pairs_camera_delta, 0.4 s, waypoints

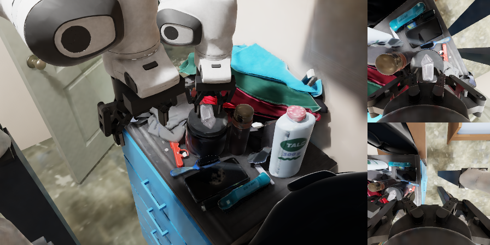R -80 16 582, -1 69 72, -82 41 -40, 85. L 68 -40 844, -1 68 73, -100 3 -4, 48. Camera 744, 0 -68 -73

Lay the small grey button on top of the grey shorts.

L: position x=-43 y=-3 z=-21 rotation rx=-0.1 ry=+9.3 rz=+10.1 grip=-8
